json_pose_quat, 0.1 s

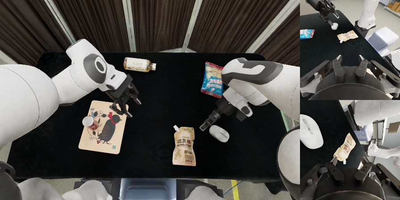R 326 -243 123, -52 53 -67, -47 47 75, 85. L 373 77 184, -36 -53 -77, -87 48 8, 60. Camera 150 -4 853, 37 2 -93, 5 -100 0
{"right": {"position": [0.326, -0.243, 0.123], "rotation": [0.155, 0.347, -0.844, -0.378], "gripper": 0.085}, "left": {"position": [0.373, 0.077, 0.184], "rotation": [0.313, 0.491, -0.801, 0.140], "gripper": 0.060}}

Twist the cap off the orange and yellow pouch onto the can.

{"right": {"position": [0.338, -0.245, 0.131], "rotation": [0.170, 0.310, -0.809, -0.469]}, "left": {"position": [0.387, 0.022, 0.170], "rotation": [0.366, 0.444, -0.804, 0.149]}}
